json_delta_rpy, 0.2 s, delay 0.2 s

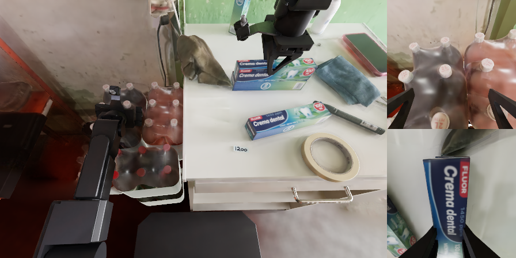R 552 -164 65, 1 -1 -100, 100 2 1, 27. L 609 272 -172, 84 9 -53, 1 -99 -15, 99. Base. Camera 218 25 341, 51 -1 -86, -1 -100 1

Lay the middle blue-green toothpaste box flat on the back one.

{"right": {"grip": 0.66}}
